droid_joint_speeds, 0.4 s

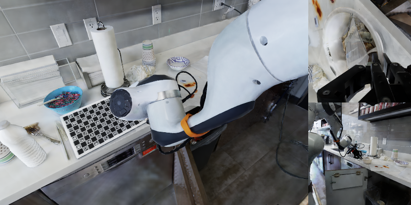R joints 59 36 -28 -103 -41 130 27, 623 250 42, 43 -57 -70, -42 56 -72, 11. Camera 178 514 530, 66 -36 -65, -52 -86 -5

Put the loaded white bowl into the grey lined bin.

[0.03, -0.06, -0.01, 0.01, 0.01, -0.06, -0.04, 0.89]
